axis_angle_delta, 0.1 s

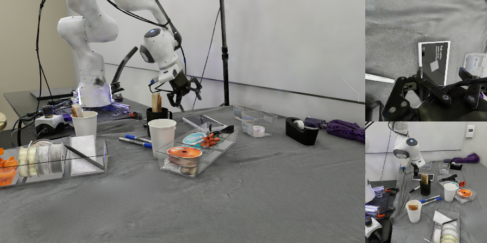R 368 285 83, 9 49 -87, 22 84 50, 84. Camera 1236 -448 353, -75 59 -29, 62 79 0

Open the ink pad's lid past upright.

position: 0.4 0.3 -1.2; rotation: 0.02 -0.97 0.25 1.6; gripper: 8.4
